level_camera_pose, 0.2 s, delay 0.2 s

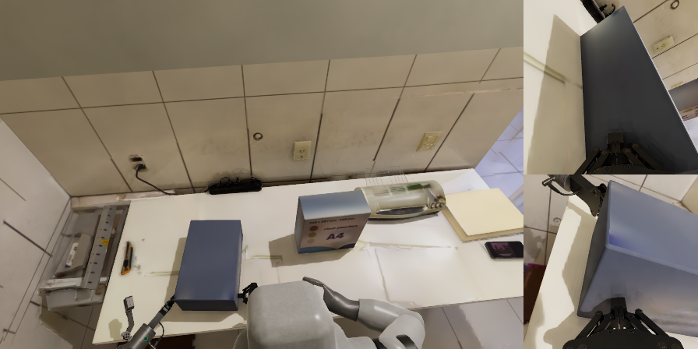R -117 1068 336, -96 27 8, -3 -37 93, 0. L -358 1074 345, 48 16 86, 49 -87 -10, 0. Camera 1129, -2 75 66, 100 3 0
R471767334404527508497463593000 L411768336548516586549413490000

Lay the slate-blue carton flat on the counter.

R472766333404527508497463593000 L410768337548516586549413489000
